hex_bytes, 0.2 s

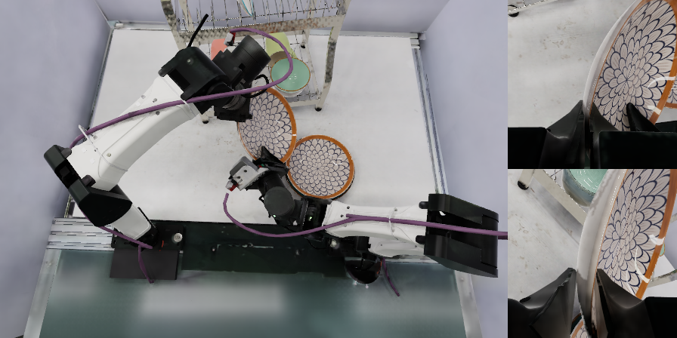R 13 657 248, -43 16 89, 67 -60 43, 20. L -37 581 316, 14 88 45, 99 -8 -14, 4. Camera 827, 0 95 30, 100 0 0

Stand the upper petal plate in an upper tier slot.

8008008007F4802807D5180680B7FE7FB7F780EFFF
